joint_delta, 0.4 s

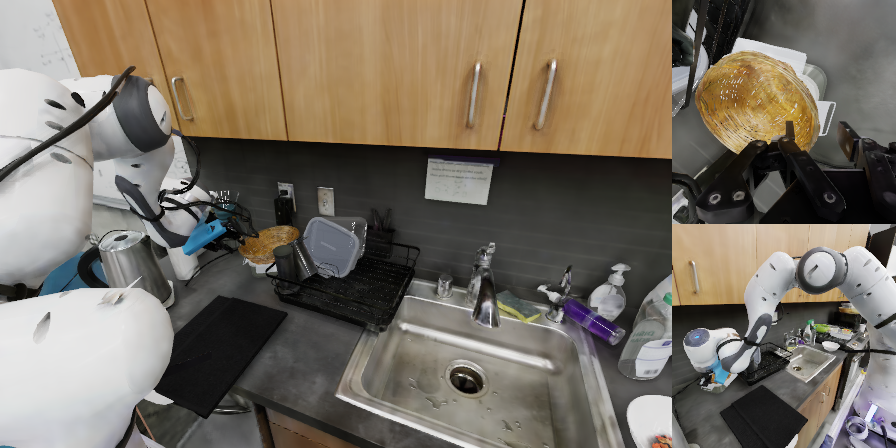R joints 36 47 -5 -94 -56 149 45, 656 345 267, 52 -22 -83, -44 76 -48, 48. Camera -61 -336 808, 81 36 -46, 38 -93 -6

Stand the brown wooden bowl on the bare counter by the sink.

R486540499539502514491500
